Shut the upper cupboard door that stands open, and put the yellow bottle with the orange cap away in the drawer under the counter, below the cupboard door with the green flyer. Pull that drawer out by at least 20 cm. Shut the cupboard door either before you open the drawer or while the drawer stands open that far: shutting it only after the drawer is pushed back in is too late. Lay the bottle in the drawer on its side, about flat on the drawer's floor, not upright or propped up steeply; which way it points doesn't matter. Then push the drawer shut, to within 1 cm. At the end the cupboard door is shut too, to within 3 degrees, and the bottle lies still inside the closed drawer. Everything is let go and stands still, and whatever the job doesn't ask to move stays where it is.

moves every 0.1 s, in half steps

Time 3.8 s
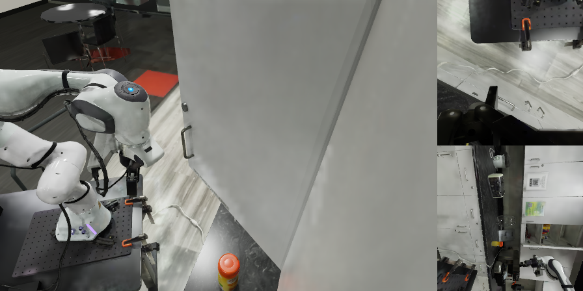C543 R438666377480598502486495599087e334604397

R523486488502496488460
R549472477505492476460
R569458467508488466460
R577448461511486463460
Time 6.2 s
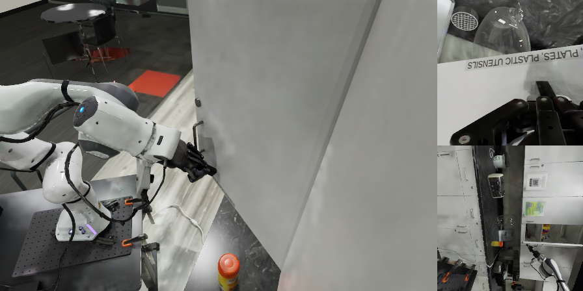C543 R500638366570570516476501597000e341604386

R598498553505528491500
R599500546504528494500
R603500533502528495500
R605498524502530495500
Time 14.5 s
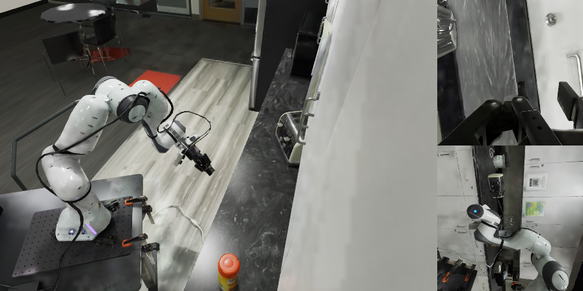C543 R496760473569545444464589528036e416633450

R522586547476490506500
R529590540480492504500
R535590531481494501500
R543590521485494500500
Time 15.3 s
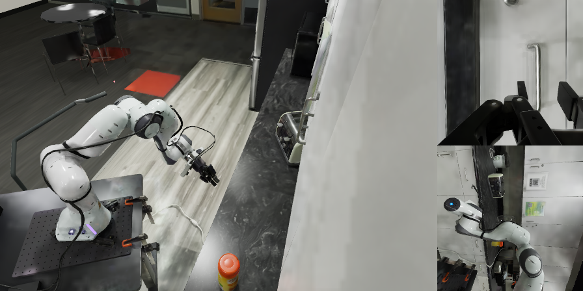C543 R503788477570541441461591516036e423660459

R568556482
R556540488
R551530487
R544522491
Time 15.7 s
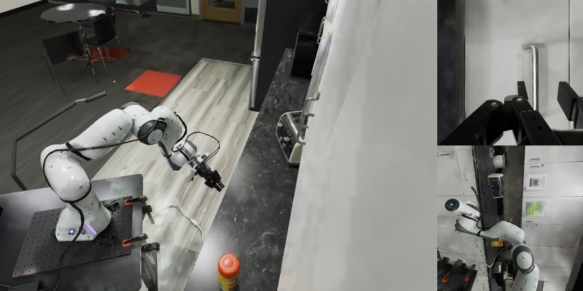C543 R510794473570540441462591515036e426667459

R540518492
R536516494499496503500
R531514496499496503500
R527514497499494503500
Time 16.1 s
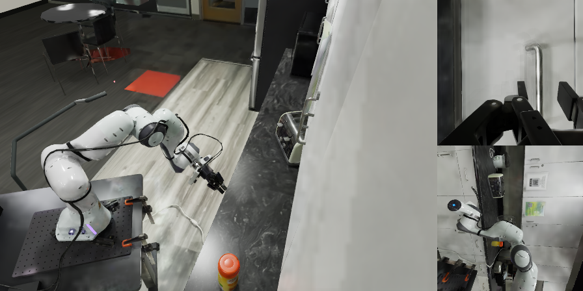C543 R513796471570539441462591516036e427669458

R527514497497494503500
R526514496497496503500
R526514496
R525514498
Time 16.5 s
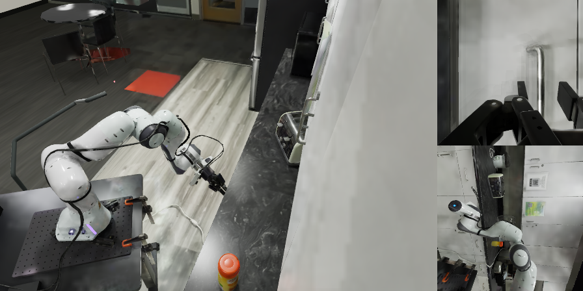C543 R515797469570539441462591515036e428670457

R522512502
R519508503
R516506506
R514506507
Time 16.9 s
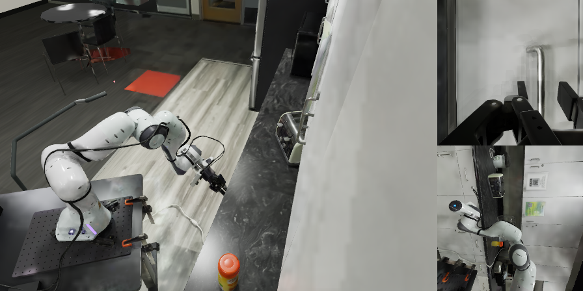C543 R516797469570539440462591515036e428671457

R514506507
R513506505
R512506504
R509504501
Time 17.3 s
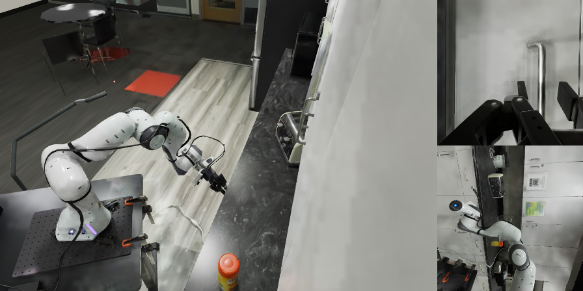C543 R517798470571540441461591514036e428672457

R504502500
hold
hold
hold
hold
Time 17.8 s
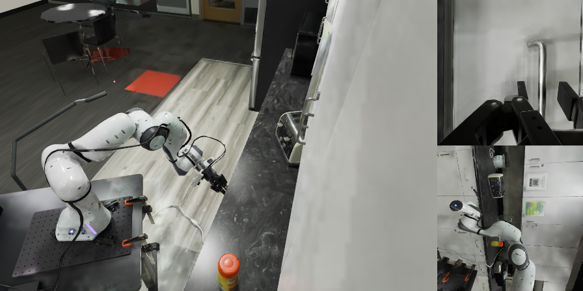C543 R518798470571540442460591514036e428672457

R502498499502500499464
R506498498502500499464
R508498494500500500466
R510498494500500500476
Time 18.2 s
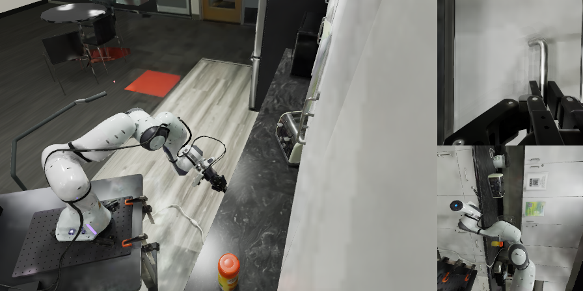C543 R518798470571540442460591514013e428672457

R501500497500500500487
R491498499500500500491
R469498509500500500491
R444498517500500500491
R416498526
R389496535
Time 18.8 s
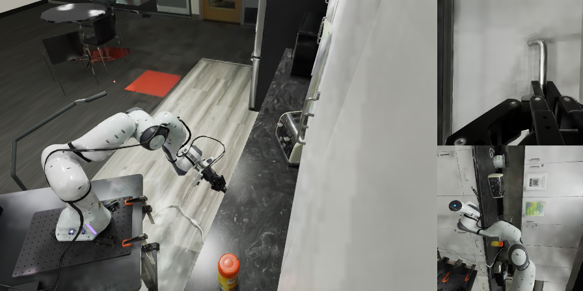C543 R516798470571539442460591513009e428672458

R369496544
R359498548
R357498546
R361496545
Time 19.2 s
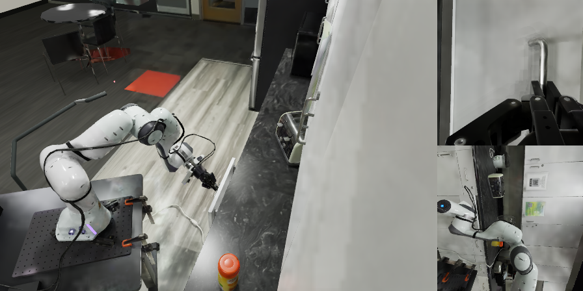C543 R502798476571538441461591512009e423669462

R365496545
R369496544
R371496543
R372496542
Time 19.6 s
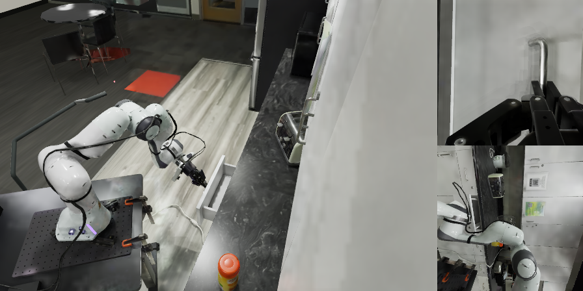C543 R487798481571538441461591512009e419667466

R372496540
R372496540
R375496539
R385496537
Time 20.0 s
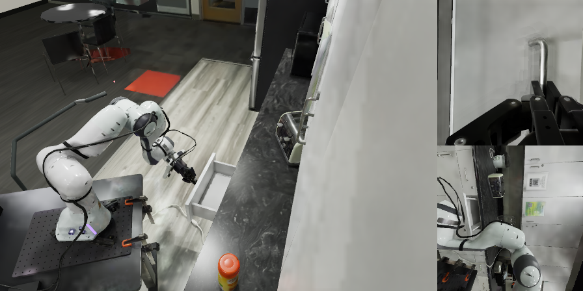C543 R473798486572538441461591512009e414667470

R402496530
R415496525
R427496522
R436496518
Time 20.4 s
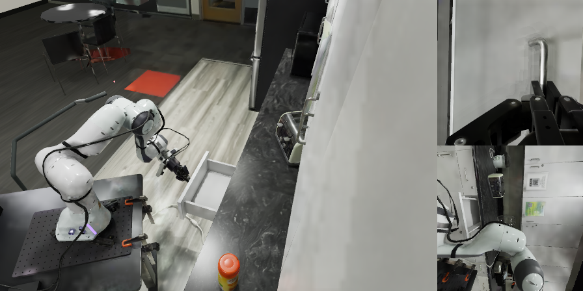C543 R464798489572538442461591512009e410666472

R442496516
R447496513
R449496513
R449496513
